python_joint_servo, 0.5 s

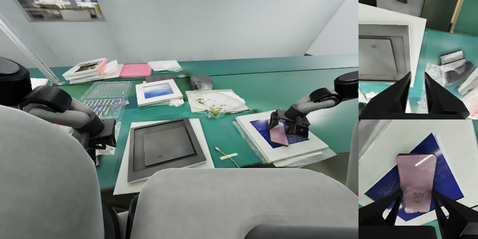R joints -49 90 -49 -98 -37 -63 -50, 374 -416 50, -2 -1 -100, 42 91 -1, 67. L joints -80 112 -77 -133 -33 -59 -54, 248 298 128, 3 0 -100, -26 97 0, 30. Torso joints 429. Base. Camera 62 60 447, 69 0 -72, 0 -100 0
right.servo_j([-0.853, 1.564, -0.861, -1.704, -0.654, -1.095, -0.865])
right.gripper.move(0.067)
left.servo_j([-1.392, 1.948, -1.351, -2.316, -0.576, -1.024, -0.948])
left.gripper.move(0.030)
torso.move(0.429)
base.move(0.000, 0.000, 0.000)

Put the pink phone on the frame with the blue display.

right.servo_j([-0.844, 1.558, -0.860, -1.712, -0.668, -1.084, -0.859])
right.gripper.move(0.085)
left.gripper.move(0.031)
